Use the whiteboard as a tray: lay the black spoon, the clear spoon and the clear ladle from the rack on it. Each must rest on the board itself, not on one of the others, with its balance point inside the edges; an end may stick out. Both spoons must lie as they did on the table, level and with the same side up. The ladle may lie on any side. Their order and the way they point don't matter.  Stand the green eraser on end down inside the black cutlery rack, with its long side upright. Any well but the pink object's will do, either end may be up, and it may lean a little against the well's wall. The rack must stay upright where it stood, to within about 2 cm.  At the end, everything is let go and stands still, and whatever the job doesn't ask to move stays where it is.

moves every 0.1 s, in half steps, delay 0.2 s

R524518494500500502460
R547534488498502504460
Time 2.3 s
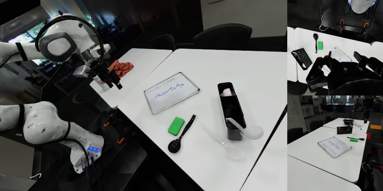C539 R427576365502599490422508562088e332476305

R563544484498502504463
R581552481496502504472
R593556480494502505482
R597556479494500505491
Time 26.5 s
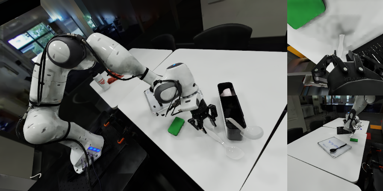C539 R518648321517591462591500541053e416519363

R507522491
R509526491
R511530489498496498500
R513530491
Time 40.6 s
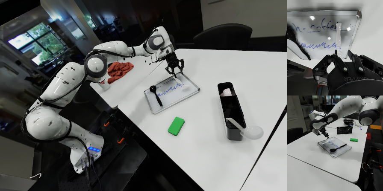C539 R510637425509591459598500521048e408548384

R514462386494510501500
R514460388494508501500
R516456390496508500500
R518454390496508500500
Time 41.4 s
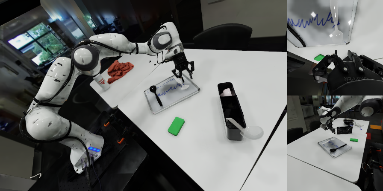C539 R518630397505589455599501512048e410535380

R521456394498508498500
R521454394498508500500
R521454396498508500500
R521454394498510500500
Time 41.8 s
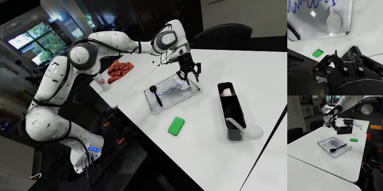C539 R523627383503589454600501508048e412532376

R521454394498510498500
R521454396496510498500
R521454396496508500500
R521454396498508500500e515470463
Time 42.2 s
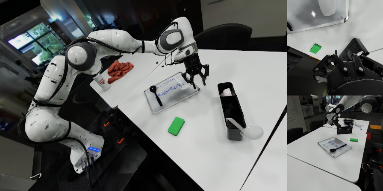C539 R527624369501588453600501503048e415531372

R521452398498508500500
R525450397498510500500
R525450401498510500500
R526452405498510500500
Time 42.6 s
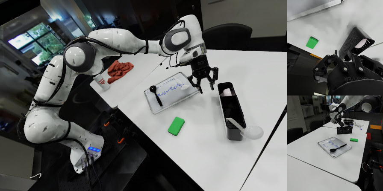C539 R531622355499587451600501499048e418530367

R526452403498510500500
R526454403496510500500
R526456403494508501500
R527460401494508501500
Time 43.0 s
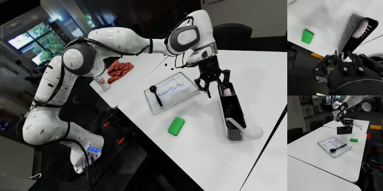C539 R536618342497588452600500495048e422530361

R529464399494508501500
R529468397492508501500
R525480395492508503500
R521492396492506503500
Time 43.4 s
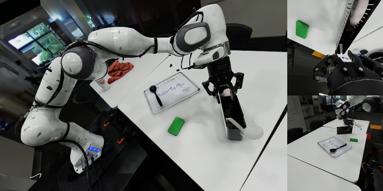C539 R540615328495588452600500491048e425532354

R517498418494504501500
R508514427494504501500
R503522440
R501524448
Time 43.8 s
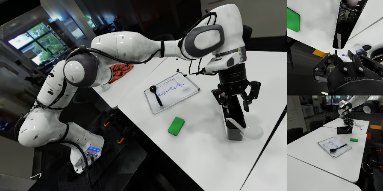C539 R543616314493587451599501487048e429537347

R502522452
R502518456
R499506466
R497502468
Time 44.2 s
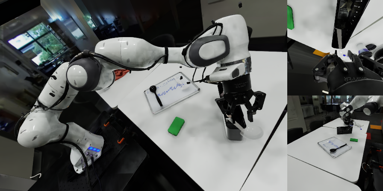C539 R542622308492586450599501486048e430540344

R497498470
R498498472
R498494474
R498496474
